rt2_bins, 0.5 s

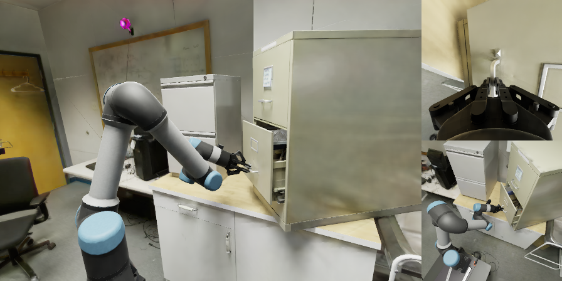R 599 -192 227, 58 -66 -48, 31 -36 88, 12. Camera -253 -555 592, 81 53 -24, 54 -84 -5

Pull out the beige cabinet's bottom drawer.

0 112 145 128 128 128 128 255
